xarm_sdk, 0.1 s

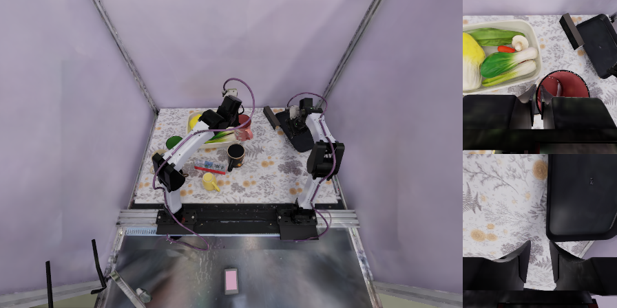R 434 -332 141, 39 7 -92, 36 -93 8, 35. L 404 9 304, 79 -20 -58, -13 -98 15, 8. Camera -181 11 972, 51 1 -86, 1 -100 -1
right.set_servo_cartesian([433.8, -332.4, 141.1, 174.8, -22.8, 23.2])
right.set_gripper_position(343)
left.set_servo_cartesian([403.8, 9.0, 304.2, 165.2, -53.4, 4.1])
left.set_gripper_position(80)

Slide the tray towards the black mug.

right.set_servo_cartesian([420.7, -361.7, 106.2, 169.9, -14.6, 20.4])
right.set_gripper_position(336)
left.set_servo_cartesian([408.3, 24.1, 296.9, 180.9, -52.4, -10.0])
left.set_gripper_position(5)
